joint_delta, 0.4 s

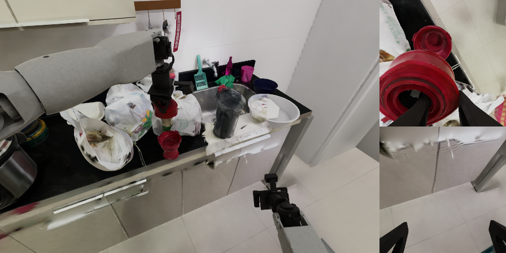R joints 7 -9 1 98 -1 -39 1, 591 -275 -72, 79 -4 -61, 4 -99 13, 89. L joints 93 36 -91 -76 1 33 90, 705 150 285, 2 -1 -100, -99 12 -2, 32. Torso joints -240. Base. Camera 151 60 667, 76 0 -65, 0 -100 1

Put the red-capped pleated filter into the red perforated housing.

R500500500500500500500499 L461486485509504502468496 B500500498
